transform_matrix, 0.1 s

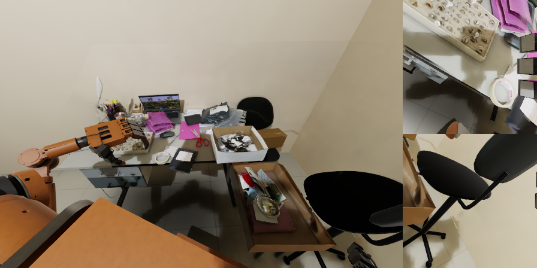R 357 -440 71, 79 -1 -61, 31 86 39, 114, tips -129 -30 147, -226 -162 111, -204 -195 108, -176 -221 95. L 375 542 146, -4 19 -98, 97 26 1, 97, tips -132 45 139, -189 156 122, -165 186 120, -137 210 109. Base. Head 22 38. Camera 78 20 644, 73 30 -62, 38 -93 -1
right matrix: -0.524 0.313 0.792 0.357 0.503 0.864 -0.009 -0.440 -0.687 0.394 -0.611 0.071; gripper: 0.114; thumb: -0.129 -0.030 0.147; index: -0.226 -0.162 0.111; middle: -0.204 -0.195 0.108; ring: -0.176 -0.221 0.095
left matrix: -0.259 0.965 -0.041 0.375 0.946 0.262 0.192 0.542 0.196 0.011 -0.980 0.146; gripper: 0.097; thumb: -0.132 0.045 0.139; index: -0.189 0.156 0.122; middle: -0.165 0.186 0.120; ring: -0.137 0.210 0.109
base: 0.000 0.000 0.000
head: 0.384 0.662

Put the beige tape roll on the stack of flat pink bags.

right matrix: -0.524 0.314 0.792 0.357 0.504 0.864 -0.010 -0.440 -0.687 0.394 -0.611 0.071; index: -0.225 -0.162 0.112
left matrix: -0.260 0.965 -0.040 0.375 0.945 0.262 0.194 0.542 0.197 0.013 -0.980 0.146; index: -0.190 0.157 0.121; ring: -0.136 0.209 0.109
base: 0.010 -0.002 -0.017
head: 0.383 0.661
